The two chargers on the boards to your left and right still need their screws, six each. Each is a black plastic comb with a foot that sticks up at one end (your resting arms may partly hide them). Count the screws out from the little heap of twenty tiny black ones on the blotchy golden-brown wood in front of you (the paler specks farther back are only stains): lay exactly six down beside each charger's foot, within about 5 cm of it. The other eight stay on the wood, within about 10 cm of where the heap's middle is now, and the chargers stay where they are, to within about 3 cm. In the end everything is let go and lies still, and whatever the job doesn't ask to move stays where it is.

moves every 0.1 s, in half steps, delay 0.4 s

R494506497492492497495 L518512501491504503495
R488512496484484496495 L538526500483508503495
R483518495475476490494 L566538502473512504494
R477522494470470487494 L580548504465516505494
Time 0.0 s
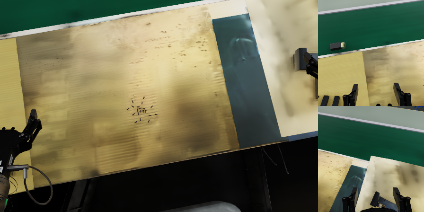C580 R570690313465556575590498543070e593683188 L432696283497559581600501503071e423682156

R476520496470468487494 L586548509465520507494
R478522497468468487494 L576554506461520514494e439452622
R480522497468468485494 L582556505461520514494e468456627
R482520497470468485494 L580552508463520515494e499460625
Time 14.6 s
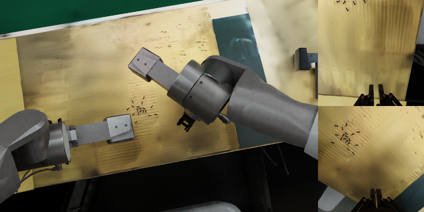C580 R517731290503600502560496580003e581637256 L449731274494599508522509403009e403626219

R646482591504452484500e525442494 L587520530497474493500
R618488575506464489500 L579520524497476495500
R590496558503470494500 L573520523497478495500
R567498541503480494500 L543512523500486500500
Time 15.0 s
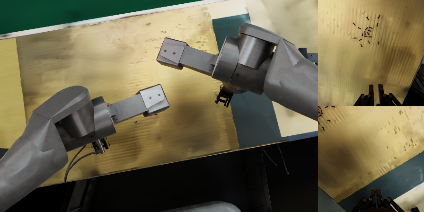C580 R535728305505600507533491594003e586621258 L466733279496600504541505409009e416635226

R546498529503488496500e522516491 L526508516500490500500
R521500511500492498500e519520493 L511506506
R504504501 L504502503
R497502495
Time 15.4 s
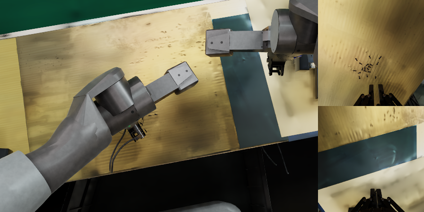C580 R557726319509599512505487599003e590614257 L482737284500600501555501417009e430640231

hold
hold
hold
hold
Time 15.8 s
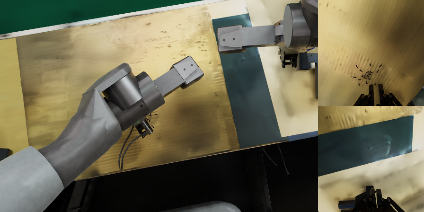C580 R561726322510599514500486599003e592616256 L484738285500600501558501419009e434640233

R502534498 L500510498
R506566499 L498520498
R509572493 L499520496
R511562494e494552497 L498514498
R509538497e501538494 L502510500500500500495e509484507
R505522495 L502510498500500500495e511480510
R502506500500502502508 L496508499
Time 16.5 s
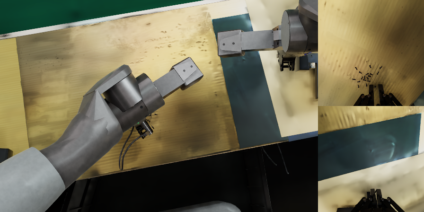C580 R562734322510599514500486599003e591621256 L484740285500600501558501419009e434641233

R500498500500500502508 L496508499
R500496500500500500505 L494496497
R500496502 L494482497
R498484502 L481470495e477460505
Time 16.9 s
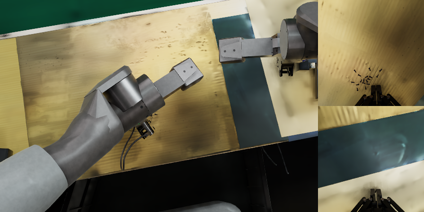C580 R564740321510599514500486599003e590627256 L485741285500600501559501419002e435639233

R496474501 L472460496e467448505
R495462503 L469474503
R497454504 L490490502
R497470504
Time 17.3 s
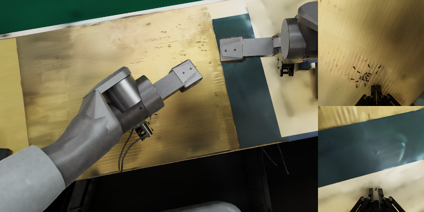C580 R564740321509599513501487599009e591626256 L484740284500600500559500419002e434638234

R501488504 Le503486505
Le503486505
L497498506
hold
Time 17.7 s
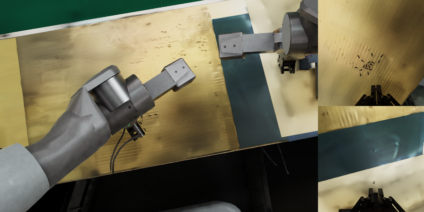C580 R562733321509599513501487599009e593622255 L481736283500600501558501419002e431632234

hold
hold
hold
hold
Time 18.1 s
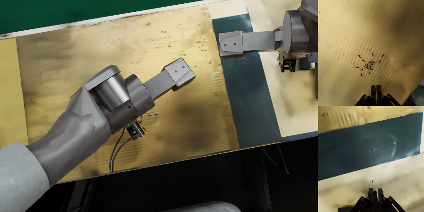C580 R562732321509599513501486599009e593621255 L480736284499600501558501419002e431630234

hold
hold
hold
R474500488498502502500 L479498493500508500500
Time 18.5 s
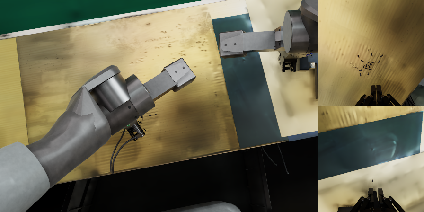C580 R563732321509599514501486599009e593621255 L481736283500600501558501419002e431630234

R447498476 L458494485502514502500
R407496461495502505500 L427492475503522507500
R384496452493504507500 L414490468505530507500e444438483
R374502448495504507500 L404492465505532507500e441436477
R375506446495504505500e456536507 L400492466505532509500
R377512443493504505500e450542507 L405500463503530507500
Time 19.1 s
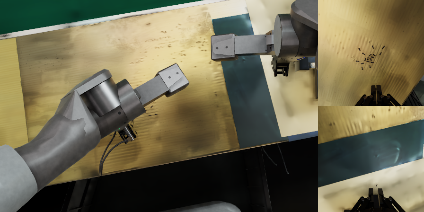C580 R557732318509599512503488599009e591622256 L475735282499600502552502415002e426626233

R374516440491506509500 L407504463503530507500
R377520443491506507500 L405508461503530507500e433490451
R377522445493506505500 L405510461503530507500e428502442
R387524446493504505500 L417516459501524504500
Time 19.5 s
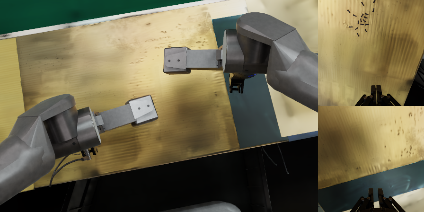C580 R533732308507599508508492599009e582626258 L456734276495600507530508405002e415616228

R396524450493504507500 L427518462501524504500
R428520467495504503500 L445512475502518502500e460508457
R449514474 L462508484502510502500e464520460
R476506488 L488506488
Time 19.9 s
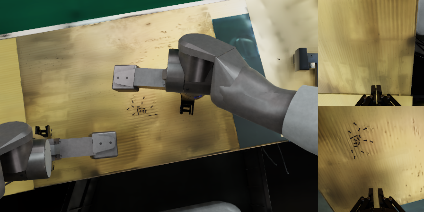C580 R509735297503600502513497599009e570633259 L437735270493599513507513401002e403613219

R489502492 L499504492
L503502496
L503502496
L501502496
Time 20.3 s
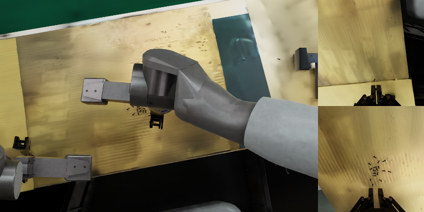C580 R496739291501600500514500599009e560638257 L427737266492598515495515401002e396614212

L501502496
hold
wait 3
R500510498 L494506499
R501520496 L488514500
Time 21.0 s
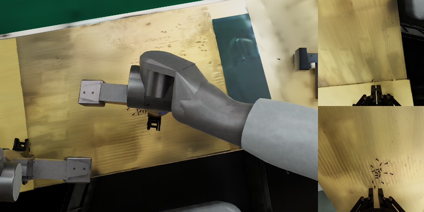C580 R496739291501600500514500599009e559638257 L427738265492599515495515401002e395614212

R501520496 L490514500
R500514498 L494508501e485530481
R500510500500500502495 L500500500500500500508e481530477
R502512500500500500495 L502498498500496498508
R504510499500500500495 L502496500500498500506
R504508499e495490503
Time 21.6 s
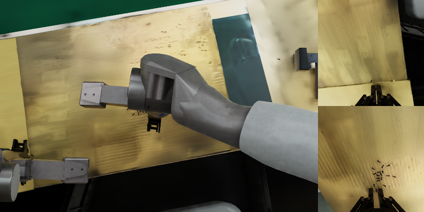C580 R495741290501600499515500599009e559640256 L425739265492599515494514401002e395616211

R505496497e501482506 L502486502e490508484
R508482499 L502474502e485504479
R520470501500500498507 L506464501
R533462509 L508456501
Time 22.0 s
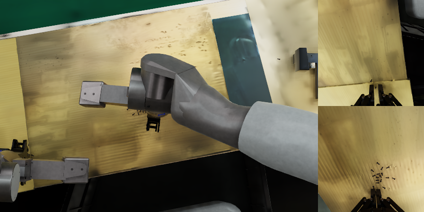C580 R495742290500600499516501599001e559640256 L425739265492599515495514401008e393619208

R523476508 L505468507
R507490505 L501488506
L498498502
L498498502
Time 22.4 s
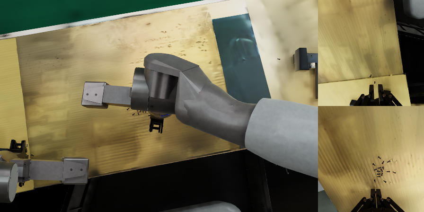C580 R498739290501600499515501599001e561637258 L426734264492599514495513401008e391619206

hold
R502498502
hold
hold
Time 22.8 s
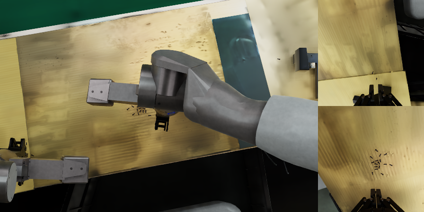C580 R499737290500600499515500599001e564635258 L427732265492599514495514401008e391617206

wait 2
R524496512502498498500 L521498511500492498500
R549494524 L541498523499484496500
R583492539505496497500 L571498537497476493500
R604492548507492495500 L586500546495468493500
R613494552507494493500 L596502549495466493500
R613496552507494493500 L594506549495466493500
R612500550505494495500 L596512547495466493500
R614504548505496495500 L596516547497466493500
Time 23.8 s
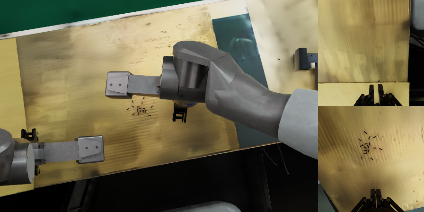C580 R511735296501600502512498599001e571631259 L436731270493599511511512401008e396620212

R614510550507496493500 L596522545495466491500
R614514550507494493500 L596526545493464491500
R604516544505494495500 L587526542495466493500
R599516542505498495500e532514487 L582526535495470493500
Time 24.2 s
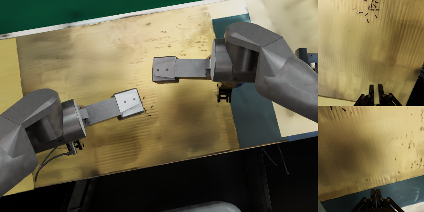C580 R533735306504600507507493600001e583626258 L454731280494600506537508407008e410629223

R570512529503498494500e522516489 L557520523497478493500
R543512513 L536512518498486498500
R516508504 L515508508498494500500
R508504501 L506504501
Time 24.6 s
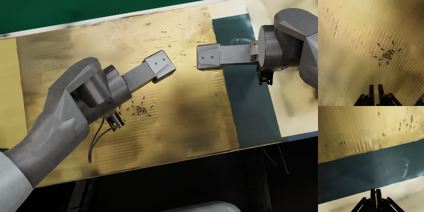C580 R554737317508599512501488599001e590625256 L472736289498600502558503419008e426640230

R503504496
R503504496
R503504496
hold
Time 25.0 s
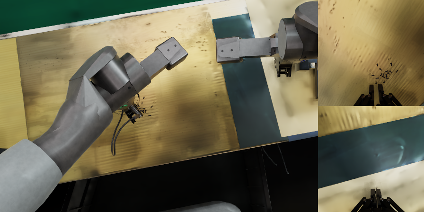C580 R562738320509599513501487599001e592626255 L479738292500600500565501424008e435641233

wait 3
R506506499 L500510498
R512514500 L501522496
R510512500 L501522496
R506508501 L501516496
R502502502502500500514 L500512498500500500495
R500498502502500500509 L500512498500500500495e505490505
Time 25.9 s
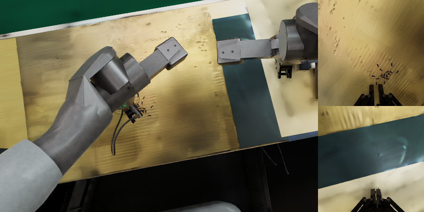C580 R563740320509599513500487599001e592627255 L479740292500600501565500424008e436642232

R498496500 L498510498500500500495e507486507
R500494500 L496508497
R500482502 L494496497
R499472504 L495484495
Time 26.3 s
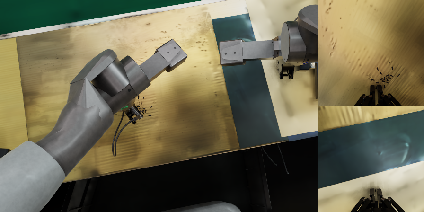C580 R564741320509599513501487599008e593628255 L479741292501600501565500424003e436643232

R495460505 L481470493500500502507
R493452505 L471462491e461462502
R495468505 L479476495e475470502
R499488506 L487490504
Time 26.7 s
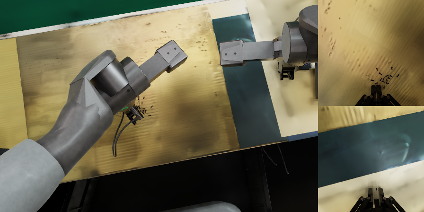C580 R563739319509599513501487599011e594626254 L479741292500600501565500424001e436640233

hold
hold
hold
R473496490500502500500 L481498489500508502500
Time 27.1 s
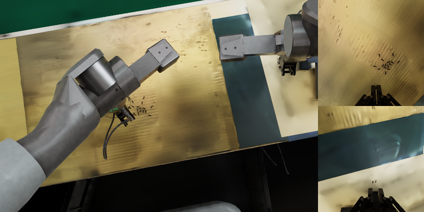C580 R562732319509599513501487599011e595623254 L475736290500600501565500424001e430635233

R447494478498504502500 L463494480502518502500
R401494462495502505500 L434492468503526505500
R379496457495504505500 L420490457505532507500
R366502449493504507500 L415492450505536507500e431434475
R370504448493504507500e450536510 L417494449503536507500e439432472
R371510446493504507500e444542508 L411498450505534509500
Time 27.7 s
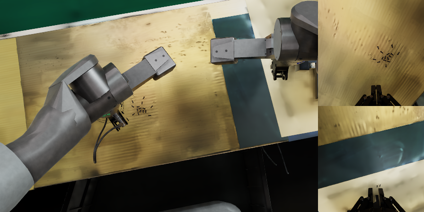C580 R556732316509599511504488599011e593623255 L470735288499600502558502419001e425632232

R367516441493504507500 L413502450505534507500
R371518446493504505500 L415508446503534507500
R373520446493504507500 L415510448503534509500
R382522449493504507500 L422514452501532506500e445496447
